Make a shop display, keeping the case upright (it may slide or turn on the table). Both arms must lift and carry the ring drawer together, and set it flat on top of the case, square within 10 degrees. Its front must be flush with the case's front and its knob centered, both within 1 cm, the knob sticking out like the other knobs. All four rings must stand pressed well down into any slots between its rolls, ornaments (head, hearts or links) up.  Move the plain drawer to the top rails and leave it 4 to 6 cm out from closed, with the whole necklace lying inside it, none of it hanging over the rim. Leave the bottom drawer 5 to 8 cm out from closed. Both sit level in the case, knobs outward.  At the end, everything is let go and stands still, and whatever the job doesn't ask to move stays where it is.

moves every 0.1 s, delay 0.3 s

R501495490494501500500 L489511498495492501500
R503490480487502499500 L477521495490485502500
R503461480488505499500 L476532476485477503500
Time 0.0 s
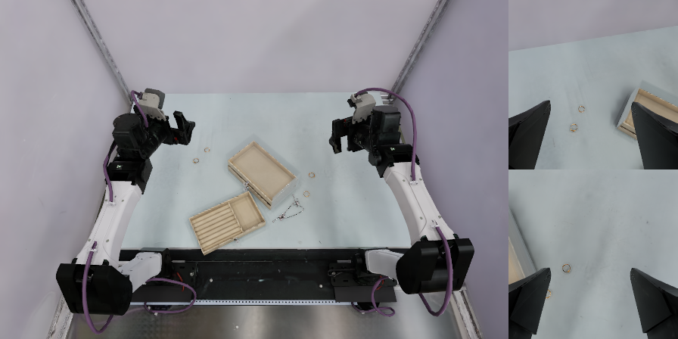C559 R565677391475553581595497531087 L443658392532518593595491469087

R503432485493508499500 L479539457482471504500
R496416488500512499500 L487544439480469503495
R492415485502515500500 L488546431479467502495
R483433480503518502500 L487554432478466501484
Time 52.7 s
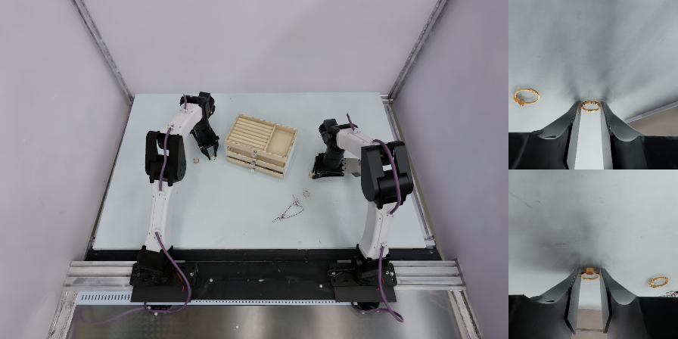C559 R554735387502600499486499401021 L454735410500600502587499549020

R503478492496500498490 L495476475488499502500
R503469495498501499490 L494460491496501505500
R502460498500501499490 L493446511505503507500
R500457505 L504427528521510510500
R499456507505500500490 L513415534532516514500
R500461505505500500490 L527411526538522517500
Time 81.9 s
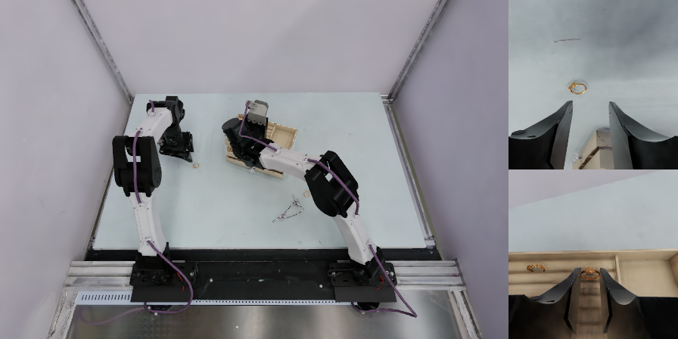C559 R505697419537521591593498463021 L435725402494600502506498600038

R496517500495497505490 L508491506507557506500
R496518500495496505490 L508491509509557505506
R495519499494496505490 L508492508510558505506
R494519499494495504490 L509491506511557504505
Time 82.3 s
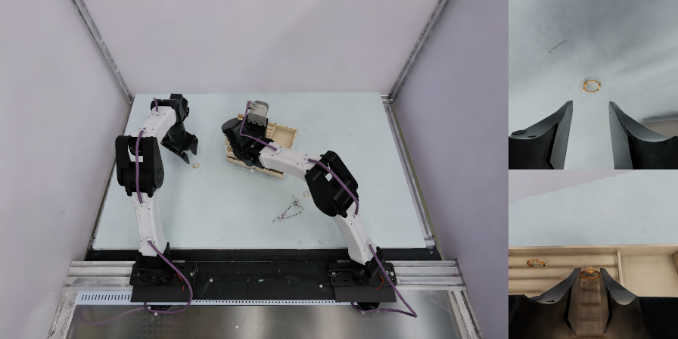C559 R504698418535524590593499464021 L436724401491599506559500581038

R494519498494496504490 L511487507512557502500
R495519498494495503490 L513484508513553500500
R495519499494495503490 L514484508513549498500
R495519499494495503490 L514488507512539497500
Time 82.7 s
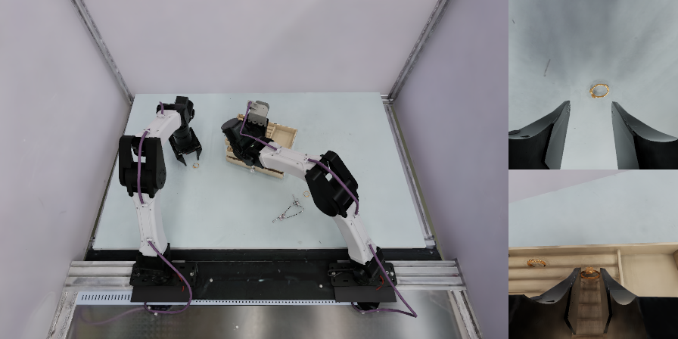C559 R504698418536525590593500463021 L436728399491599512591503542044

R495519499494495503490 L515491506510531497500
R495518499494495503490 L514493506508521496500
R494518498494495502490 L514494505507514496500
R494518498494495501490 L514491506507508496500
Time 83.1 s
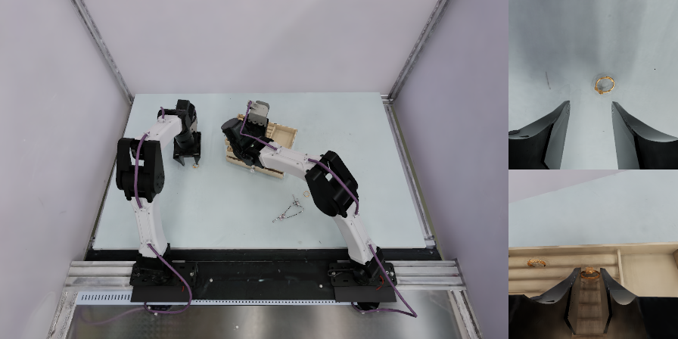C559 R504698418536525590593501463021 L436728398496598518600503502044

R494518497494495501490 L513489506507506496500
R494518497494495500490 L514485508507504496500
R494518497494495500490 L513484508507504495500
R494518497494494500490 L513484508507503495500
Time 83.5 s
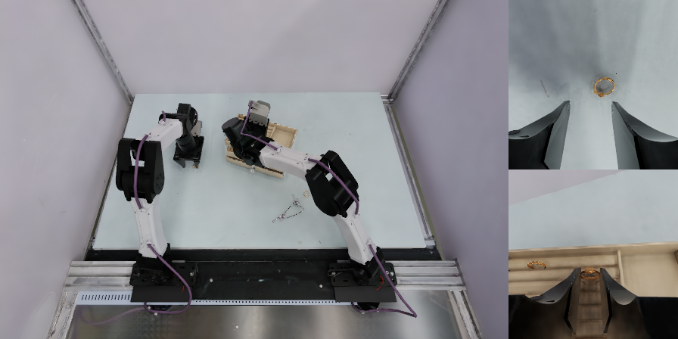C559 R504698418536525590593503462020 L436731397498598518600503491044

R494518497494494500490 L513484508507503495500
R494518497494495500490 L511485507506503496500
R494518497494495500490 L508490505504502497500
R494518497494495500490 L504497502
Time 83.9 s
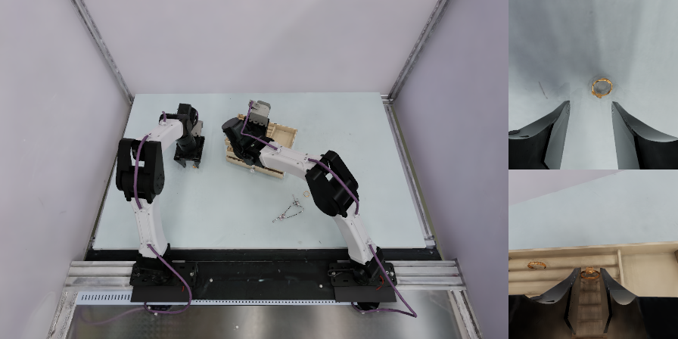C559 R504698418536525590593503462020 L437730397500598520599502489044

R494517497494495500490
R494517497494494500490 L499503500
R494517497494494500490 L499503499
R494517497494494500490 L499503499
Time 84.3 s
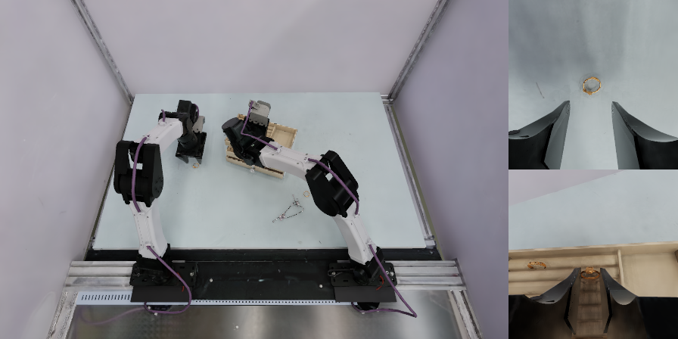C559 R504698418536525590593503462020 L440726399503597525599500487044

R494517497494495500490 L499503499
R494518497494494500490 L499503499
R494517497494494500490 L499503499
R494517497494494500490 L499502499
R494518497494494500490 L499502499
R494518497494494500490 L499502499
R496511500497496498490 L500509503495500502505
R497503503500497497490 L501516507490500502505
R497501503500497496490 L501522507490500502505
R498499504501498496490 L501524503492500502500
R500499503502499497490 L499518495494500502500
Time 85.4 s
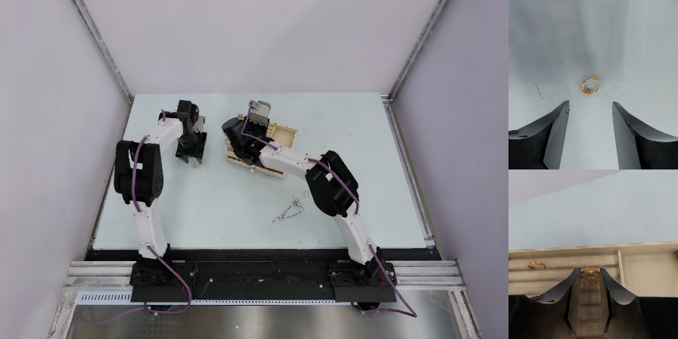C559 R504698418536525590593503462020 L440727400503597524599500487047

R500500503502500497490 L499511495496500501500
R501500502502501498490 L500508495497500501500
R502500502502501498490 L500508495497500501500
R502500502502501498490 L499507495497500501500
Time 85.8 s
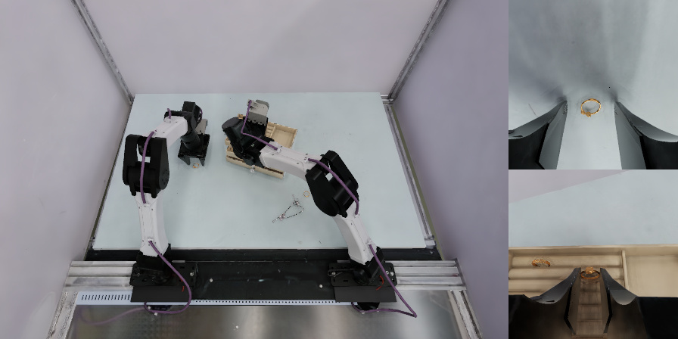C559 R503698419533526591594502466020 L441734402503598517599500487050

R502500502502501498490 L499506495497500501500
R502500502502501498490 L499506495497500501500
R503500501 L499506495497500501500
R503499500 L500506495497500501500
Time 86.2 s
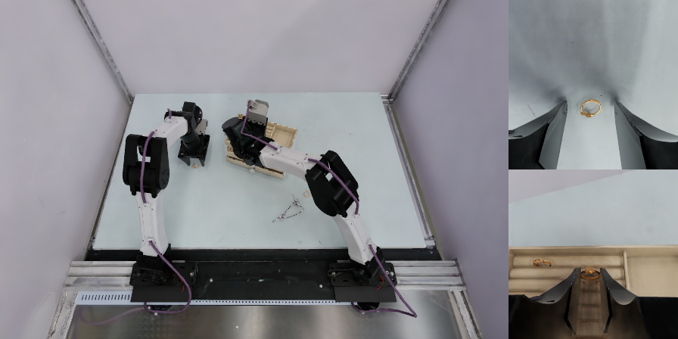C559 R503698419532525591594501466020 L441734401503599517599500487050

R503497500 L500506496
R503493500 L500506496
R503492500 L500506496
R502492500 L500506496
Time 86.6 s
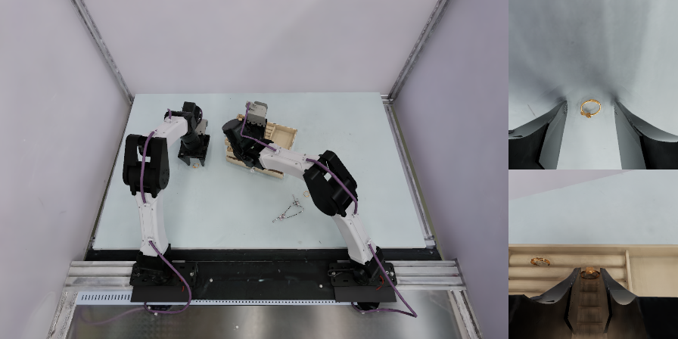C559 R503700419532525591594500467020 L441734401502599517599500487050

R502492500 L500505497
R502493500 L500505497
R502492500 L500505497
R502493500 L500505497
R501494500 L500505497
R501494500 L500505496
R500494501 L500505497
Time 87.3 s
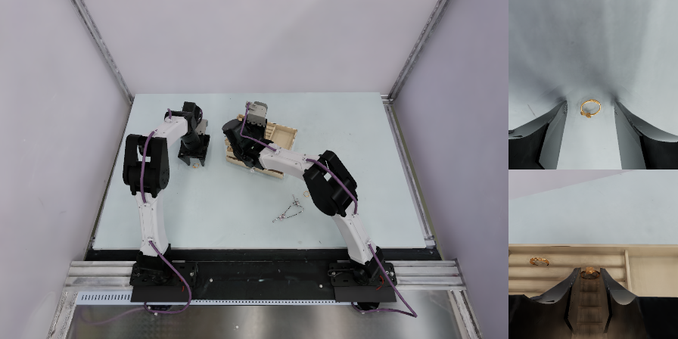C559 R503700419533524591594499466020 L441734401502599517599500487050

R500495501 L500505497
R499495501 L500505496
R499502499498500503490 L500499497498507500500
R497510498495499505490 L499493497499514501500
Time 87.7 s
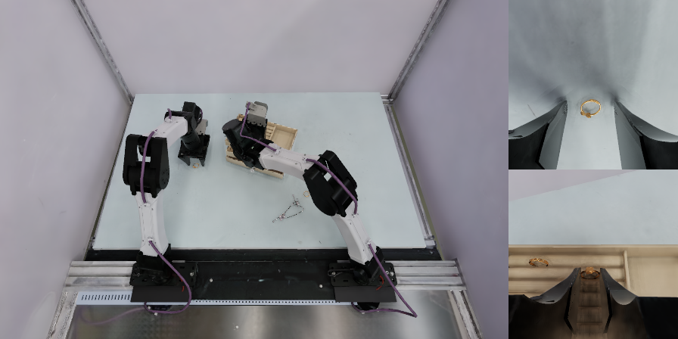C559 R503700419534524591594499465020 L441734401502599517599500487050

R497511497494499505490 L500494496499516501500
R497511498494498504490 L500495496499515501500
R496510499494497503490 L500497496499511501500
R496510499495497503490 L499500496499507501500
R496509500495497503490 L498502494498505500500
R496508500496497502490 L498505493497503500500
